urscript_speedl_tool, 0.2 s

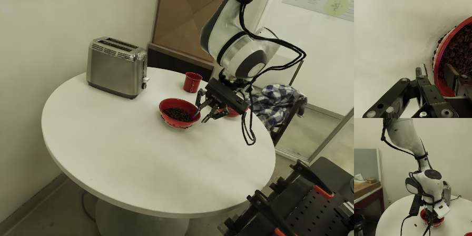R 177 372 595, -29 95 11, -89 -31 34, 31. Camera 433, 13 55 83, 97 -23 0

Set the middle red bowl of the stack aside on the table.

speedl(in_tool([0.000, 0.000, -0.066, -0.01, 0.00, -0.01]), a=5)
rq_move(167)
